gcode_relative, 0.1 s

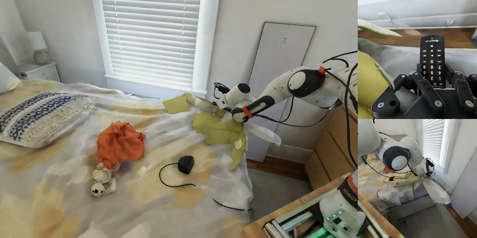R 848 -75 23, 61 -1 -80, -47 -81 -35, 49. Camera -68 646 712, 75 -35 -56, -40 -91 4

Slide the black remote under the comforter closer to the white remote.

G91 G1 X-2.2 Y1.1 Z0.1 A0.2 B0.0 C0.0 S9.4
